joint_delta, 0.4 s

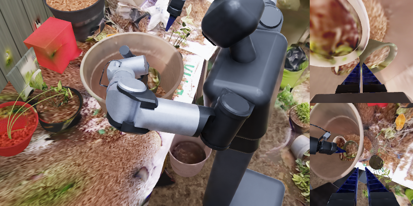R joints 66 -117 -94 -115 -125 70 -67, 351 -225 326, 27 38 -88, 29 -91 -30, 22. L joints 70 167 77 -102 118 41 -3, 355 -16 152, 2 -39 -92, 53 -77 34, 7. Camera -43 785 1269, 24 -55 -80, -92 -40 -1

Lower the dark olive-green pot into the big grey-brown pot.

L512500515499485508490493
